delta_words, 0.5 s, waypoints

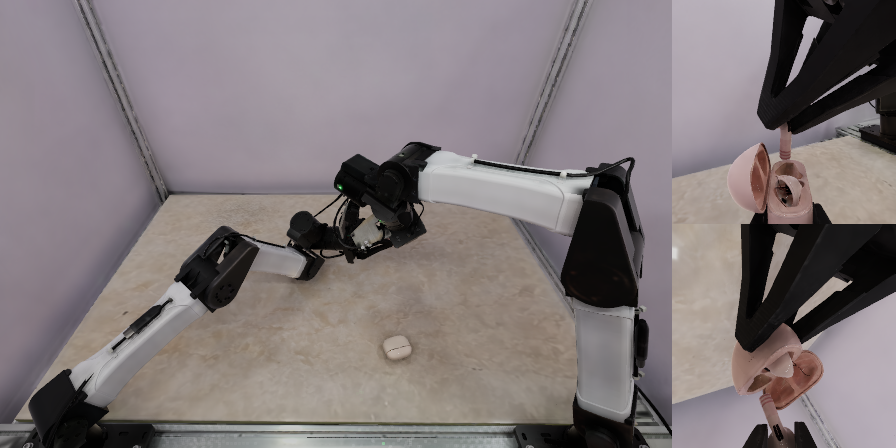R 135 443 534, 30 73 62, -44 -48 76, 13. L 110 501 550, 92 -25 -30, -28 11 -95, 20. Camera 642, -1 64 77, 100 1 0

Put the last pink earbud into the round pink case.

R left 3 down 10 tipnear 2 ccw 1 tipleft 3 close 3 L close 7
